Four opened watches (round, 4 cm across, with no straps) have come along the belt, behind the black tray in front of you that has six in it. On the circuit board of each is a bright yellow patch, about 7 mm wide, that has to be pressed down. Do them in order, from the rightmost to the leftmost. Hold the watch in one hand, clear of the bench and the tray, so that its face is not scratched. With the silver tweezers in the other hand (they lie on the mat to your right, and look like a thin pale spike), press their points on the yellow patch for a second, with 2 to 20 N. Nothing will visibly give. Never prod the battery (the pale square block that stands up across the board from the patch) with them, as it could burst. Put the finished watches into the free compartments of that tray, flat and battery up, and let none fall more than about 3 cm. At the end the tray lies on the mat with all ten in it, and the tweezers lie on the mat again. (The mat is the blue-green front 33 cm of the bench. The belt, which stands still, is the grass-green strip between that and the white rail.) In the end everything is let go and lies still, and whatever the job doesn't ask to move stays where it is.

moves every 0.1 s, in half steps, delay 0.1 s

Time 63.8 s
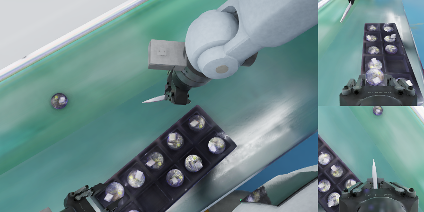C570 R503709330476597508503493600009e579569341 L476732282558566548564499423041e433628172

L491512488
L491510492
L492508493
L492508493
L492508493
L494506494
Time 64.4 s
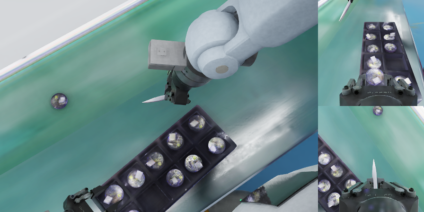C570 R503709330476597508503493600009e579569341 L475733281558566548564499423041e433627172

L495504497
hold
hold
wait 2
L500506500
L501512498
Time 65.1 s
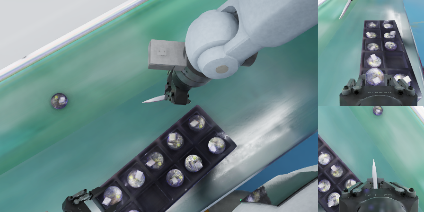C570 R503709330476597508503493600009e579569341 L474734280557567547564499423041e433627172

L503516499
L503518502
L502512504
L502506501
L502502501502500501514
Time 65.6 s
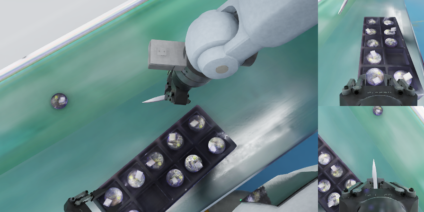C570 R503709330476597508503493600009e579569341 L474737280557567547564499424041e433630173

L502500501500500500505
L503498502
hold
L501498503
hold
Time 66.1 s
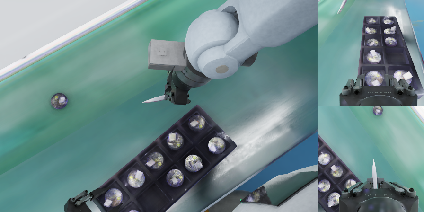C570 R503709330476597508503493600009e579569341 L475738280557567547565499424046e433629173

hold
L486470492
L471442483
L459454503501500503516
L464478525502500501516
L466494542500500500511
L464502546
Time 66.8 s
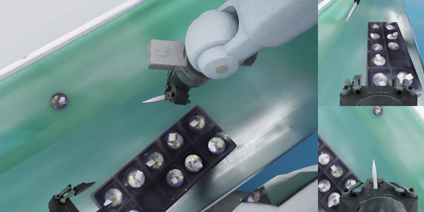C570 R503709330476597508503493600009e579569341 L468729282557567547564499423059e433626172

L464504549502498501500
L461506547
L463506548
L463504548
L463504548500496500500
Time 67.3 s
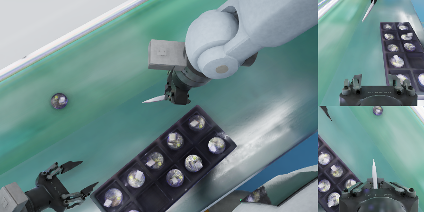C570 R503709330476597508503493600009e579569341 L460730294557567548564499424061e431639178

L463504548e501554526
L464506546e502554529
L464506546
L461506547
L462504549
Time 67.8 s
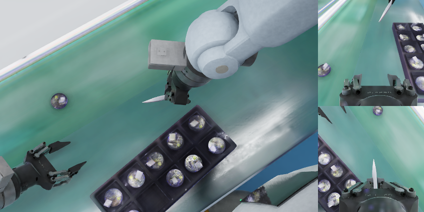C570 R503709330476597508503493600009e579569341 L452731306557567548565499424061e431651186

L463506548499496502500
L464506546
L465506544
L464506546
L464506546e504532549
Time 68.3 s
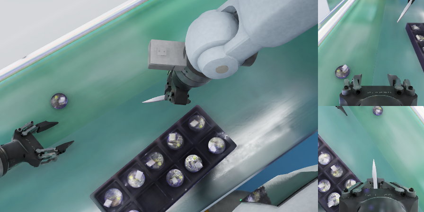C570 R503709330476597508503493600009e579569341 L444732318556567549566499425061e430659198

L464506546e504528549
L466504542500496500500
L468504535
L475506527
L486504515
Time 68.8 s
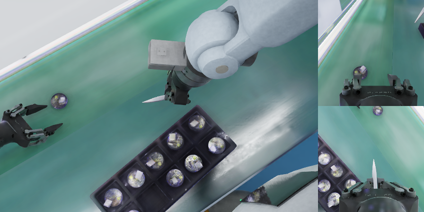C570 R503709330476597508503493600009e579569341 L437732328555567549567499426061e430664209

L488504512
L488504512
L489504514
L489504510
L491504507
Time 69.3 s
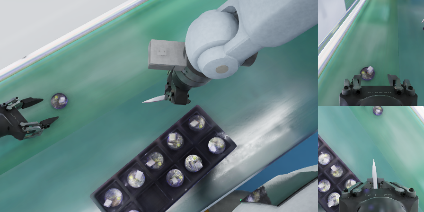C570 R503709330476597508503493600009e579569341 L433733333555567550567499426061e430664215

L493504508e494488510
L493504508e494488510
L489502507
L492502505
hold
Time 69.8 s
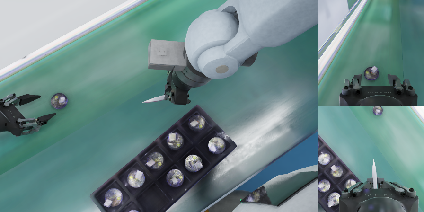C570 R503709330476597508503493600009e579569341 L432733335555567550567499426061e430663218

hold
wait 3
L508514514
L517528526
L520538528
L516540524
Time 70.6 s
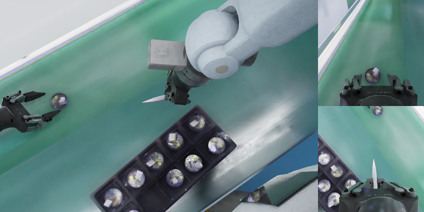C570 R503709330476597508503493600009e579569341 L434737338555567549567499426061e431665221

L511532513
L509524508
L502516504
L503510502
L500506500500498500466
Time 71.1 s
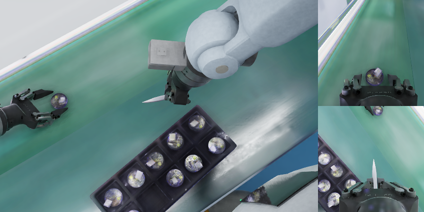C570 R503709330476597508503493600009e579569341 L437742341555567549567499426061e432668225

L500504500500498500466
L501502498500500500476
L498500499500500500486
L498500499500500500486
L498500499500500500486
L498488499
L500476500
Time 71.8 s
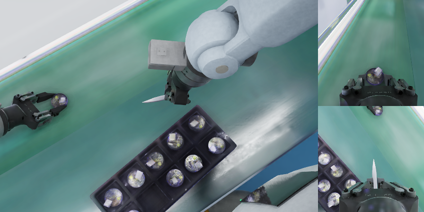C570 R503709330476597508503493600009e579569341 L437743341555567549567499426042e432668225

L499458502
L501450503
L501466503
L501486503
hold
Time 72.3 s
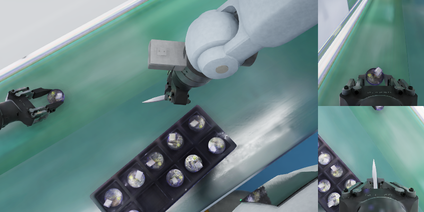C570 R503709330476597508503493600009e579569341 L437736341555567550567500426042e431665222

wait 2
L520488498501502505490
L541478494503506511490
L556480491502510513490
L562486493502508513490
L562494490504508514490
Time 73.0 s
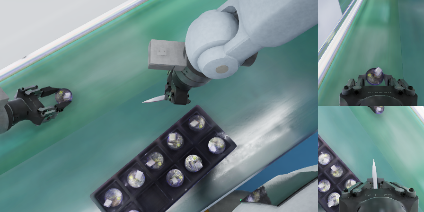C570 R503709330476597508503493600009e579569341 L444732340551571549565505424042e430664218

L563496488504510514490
L562498490502508513490
L561496492502508513490
L562498490502510513490
L560496489502508513490
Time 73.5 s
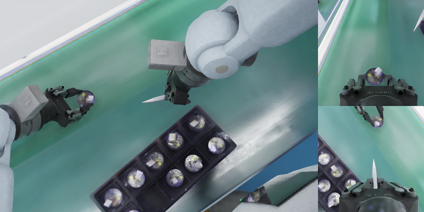C570 R503709330476597508503493600009e579569341 L458731338545576547559514420042e430663213

L560498489502508513490
L560498489502508513490e507512492
R491492511 L556498491503508511490e508512495
R483486520 L552494494504508509490
R479484525 L540496496502506508490
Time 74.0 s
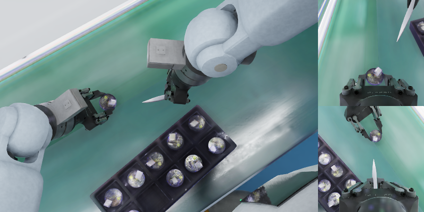C570 R502709331476597507503493600009e579569341 L470731336539580545552522417042e430664211

R486488515 L525498496
R487500506 L520498498501502503490
R486506504 L517500498501502505490
R486510504 L522500499
R489508503e483502497 L519498500
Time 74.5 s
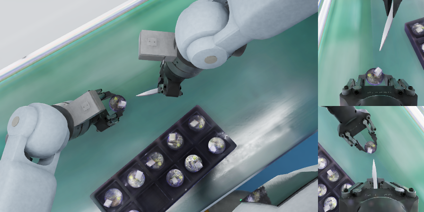C570 R499708334476597508503493600009e578569341 L476731335537581545549524416042e431665212

R488506500e483502497 L514500499501502503490
R491506504 L513500498
R491506504 L514498499501502503490
R492508502 L513498501
R495504501 L512498500
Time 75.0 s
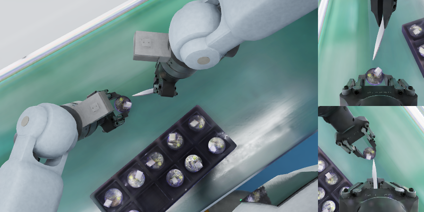C570 R497709334476597508503493600009e575570341 L479731334536582545547525416042e431665212

R496502500 L504500500
hold
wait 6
R495502501
R490504501
R490506501
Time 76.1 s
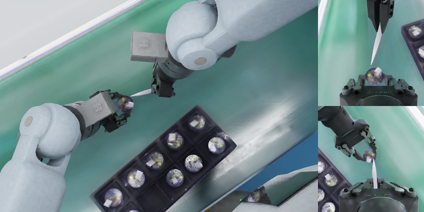C570 R495710334476597508503493600009e573571341 L480731334535582545547526416042e431665212

R491506499
R490506501
R490506501
R490506501
R491508499e497516510
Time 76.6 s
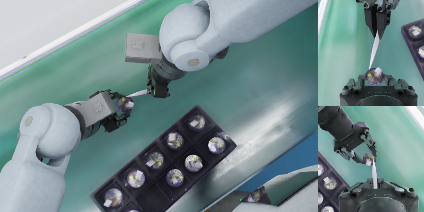C570 R493712334476597508503493600009e571572341 L480731334535582545547526416042e431665212

R491506499e500518512
R495508501
R494510503
R496510502
R499508502
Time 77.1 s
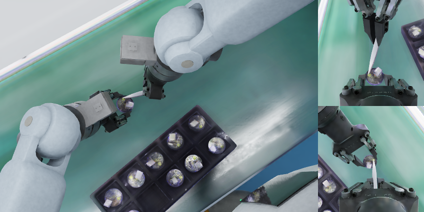C570 R490714334476597508503493600009e570575343 L480731334535582545547526416042e431665212

R501506503
R501506503
R501508503
R501508503e502514508
R502508504e503514511
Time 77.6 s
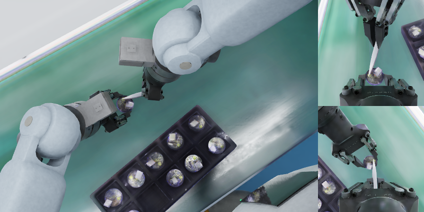C570 R490715334476597508503493600009e569577343 L480731334535582545547526416042e431665212

R500500500
R500500500 L502496501
L502496501
R502498501 L502496501
R502498501 L502496501
R503498499 L502496501
hold
hold
hold
hold
R502500501
R502502501
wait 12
R520484498
R539466497
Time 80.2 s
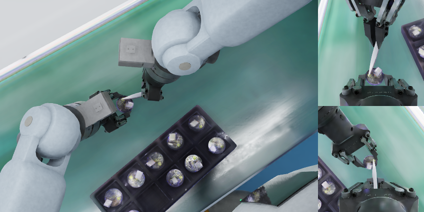C570 R490715334476597508503493600009e569578344 L480731334535582545547526416042e431665212

R552468503 L502506478
R557480510 L505510452498496496490
R559494514500502504492 L512510440496496491490
R558500516499504509492 L511508442497494489490
R559512514500506512492e566498506 L513508443497494489490
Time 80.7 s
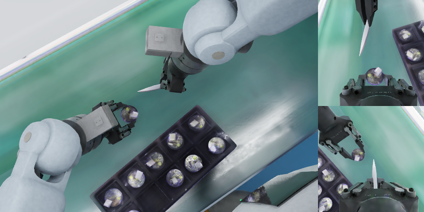C570 R502710337473596508504493600009e584573345 L483730326539580545549523416042e431663204

R555516514502506517492e569506508 L512508440495494488490
R558520511502506517492 L514506441495494488490
R559524509500508516492 L511508442497494489490
R557524510500508516492 L512508440497494489490
R557526510500508516492 L510510439495494488490
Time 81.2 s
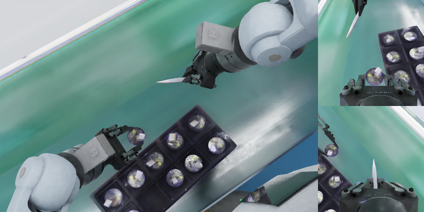C570 R514713342458590513511491599009e603577348 L488729312546576546556516418042e432657190

R555526509500508516492e590548509 L512508440495494488490
R556526507500508516492e593552504 L511508442495494488490
R555526509499508518492 L512508440495494488490
R554526511499508518492 L512510440495494488490
R554526511499508518492 L513510438495494488490
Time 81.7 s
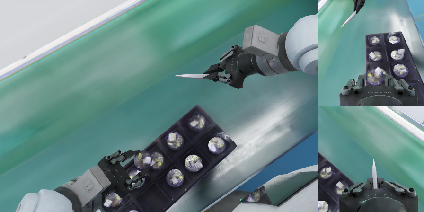C570 R527719347445581517519492598009e625588348 L492729298553570547561507421042e432646179

R554526511500508516492 L513510438494494490490
R555526514502510517492 L513514438495496492490e506454474
R553524517500510519492e584552468 L512514440497498494490
R555528516500510516492e586556460 L512524440
R553526520502510517492 L510532443
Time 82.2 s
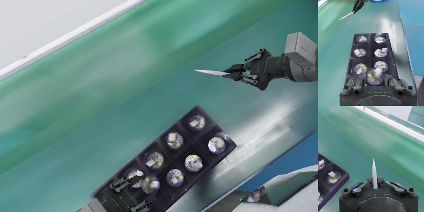C570 R539724350433571522526495596009e643598343 L496730285557566548564501423042e433634172

R553526517500508519492 L506524462
R556528519500508516492 L498512483
R555532521502508517492e553548462 L496506495
R552532519502508517492e555558454 L496508495
R534524513500508507492 L494508494
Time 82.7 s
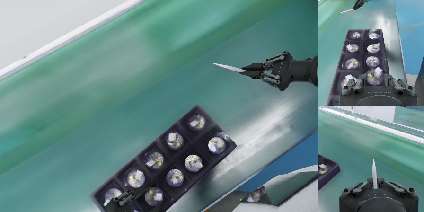C570 R552730355423558528533499594009e658610334 L498733279558566548564500423042e433630171

R523520511501504505492 L496506495
R520518509502502508492 L498504496
R532528509500504504492e514528485 L498504499
R516516505e509518489 L498502499
R511514504
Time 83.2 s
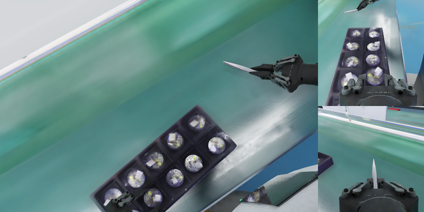C570 R558735357421553531536500593009e663618329 L497734279557567548564500423042e433630171

R510514503
R512516503
R511514502
R508510502e504510498
R505508503e507512492
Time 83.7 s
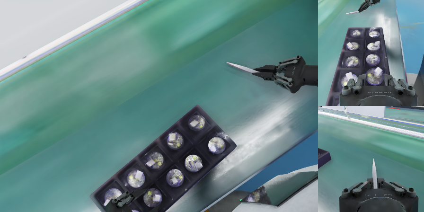C570 R560738358421553531536500593009e661618331 L497734279557567548564500423042e433630171

R508510502
R507510500
R504508500
hold
Re508506491
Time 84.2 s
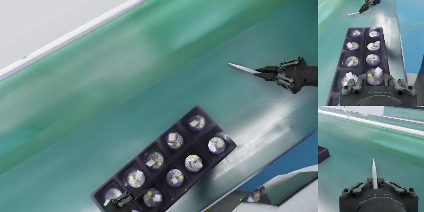C570 R562741359421553531536500593009e661620332 L497734279557567548564500423042e433630171

Re509506489
hold
hold
hold
hold
R500502500 L501506498
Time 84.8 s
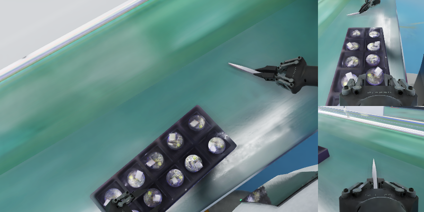C570 R562741359421553531536500593009e662620331 L497734279557567548564500423042e433630171

R500506500 L501512498
R500510500 L500518500
R499510502 L499518502
R500506500e501510498 L497514501
Re511510490 L497510501
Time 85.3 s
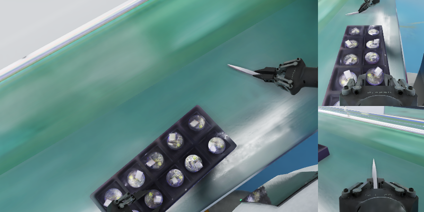C570 R561742358421553530536500593009e660621333 L498737278557567547564500423042e434632172

R502500501501502503514 L499506502500498500514
R500502500501500503514
R500502500500500500511
L500500500500500500495
L500500500500500500495
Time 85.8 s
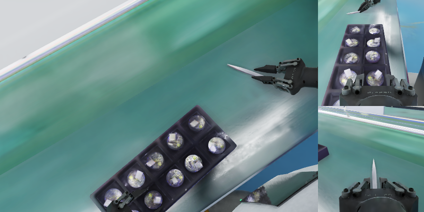C570 R562742359421552531536500593021e660621333 L497738278557567548564500424050e434633172

hold
hold
hold
hold
R508482498 L489478491
R516464493 L478454482
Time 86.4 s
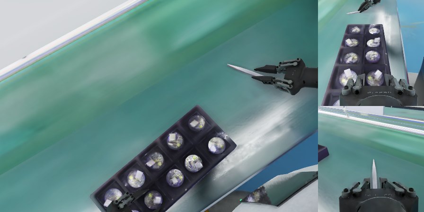C570 R562742358421552531536500593021e662622330 L497737278557567548565500424046e434631172

R518454492 L471444478499500502515
R515452495 L475444479500500500515
R513448501 L475444479502502501511
R514448499e534498415 L474444478
R508470498e513490461 L486468489
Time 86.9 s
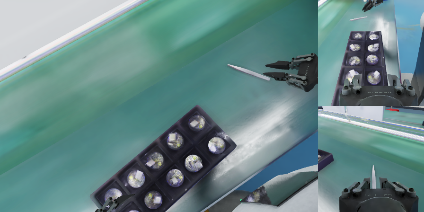C570 R566733357421553531536500593021e677624306 L491725273557567548565499424060e434612171

R503492495 L495492497
R500502496
hold
hold
hold
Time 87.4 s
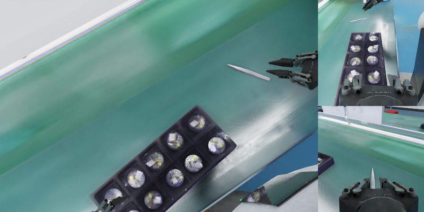C570 R567729357420552531537500593021e679622301 L489721272557567548564500424061e435606171

hold
hold
hold
hold
hold
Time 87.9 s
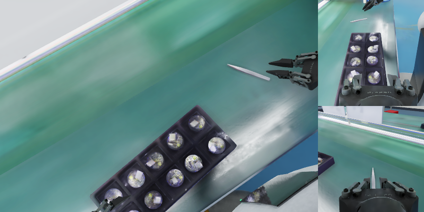C570 R567729356420552531537500593021e679622301 L489721272557567548564500423061e435606171

hold
hold
hold
hold
hold
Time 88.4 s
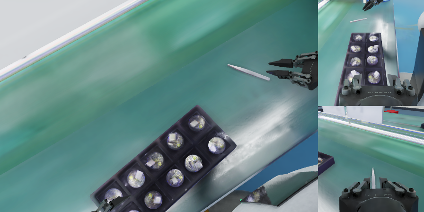C570 R567729356421552531537500593021e679622301 L489721272557567548564500423061e435606171

done
